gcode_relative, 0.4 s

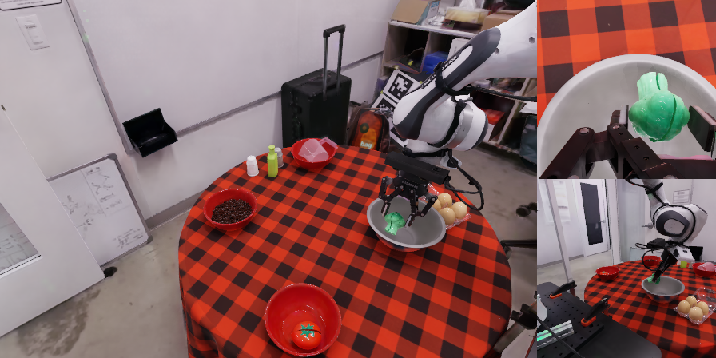R 526 -129 91, -3 44 -90, 99 11 2, 53. Camera 292 495 709, 60 -51 -62, -68 -74 -5

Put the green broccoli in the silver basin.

G91 G1 X1.4 Y-0.1 Z-20.0 A0.0 B0.0 C0.0 S13.4
